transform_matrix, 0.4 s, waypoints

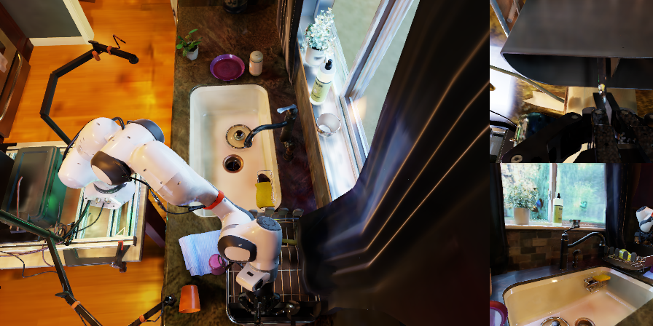R 581 -531 185, -7 -65 -75, 100 -5 -6, 7. Camera 522 -549 1284, 3 45 -89, 100 -3 2
matrix: -0.004 0.997 -0.074 0.581 0.755 -0.045 -0.654 -0.531 -0.656 -0.059 -0.753 0.185; gripper: 0.007

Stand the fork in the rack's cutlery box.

matrix: 0.003 0.997 -0.078 0.577 0.737 -0.055 -0.674 -0.532 -0.676 -0.055 -0.735 0.170; gripper: 0.000
